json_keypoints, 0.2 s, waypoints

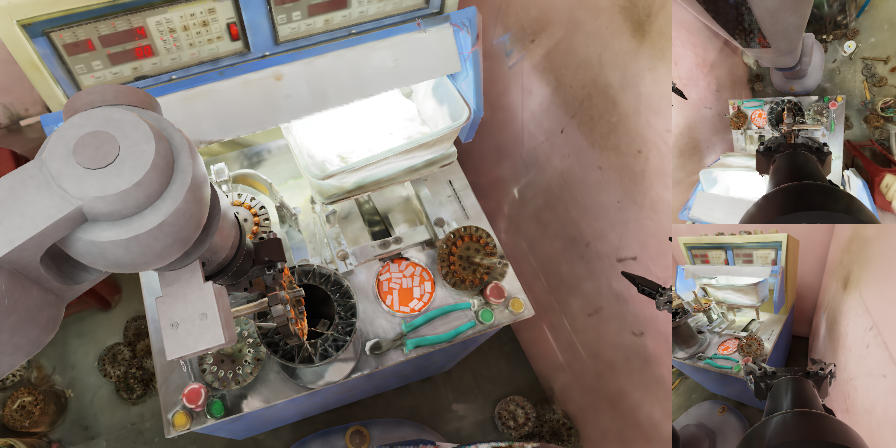R 295 -446 167, 74 30 -61, 37 -93 0, 101. L 305 99 298, 10 -18 -98, -9 98 -19, 13. Camera 118 54 832, 42 -8 -90, -18 -98 0
{"right": {"points": [206.5, -481.8, 240.2, 272.2, -389.8, 167.7, 317.5, -502.0, 167.2]}, "left": {"points": [292.9, 120.1, 415.2, 303.0, 114.7, 294.6, 306.0, 82.5, 300.8]}}

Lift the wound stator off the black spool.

{"left": {"points": [282.3, 166.7, 446.8, 295.2, 157.2, 327.5, 300.4, 138.2, 331.3]}}
